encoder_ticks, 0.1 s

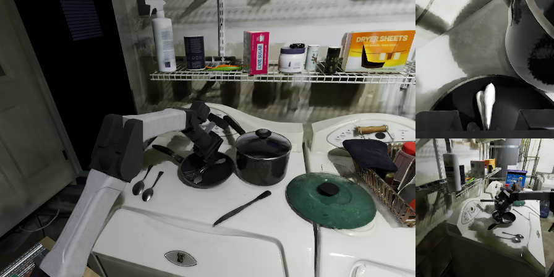R joints 1 142 127 -42 15 22, 576 -22 35, 52 -26 -81, -44 -90 0, 20. Camera -14 -373 542, 74 44 -50, 49 -87 -5
2055,3665,3492,1566,2221,2299,20

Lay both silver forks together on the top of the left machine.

2055,3665,3473,1575,2213,2295,21
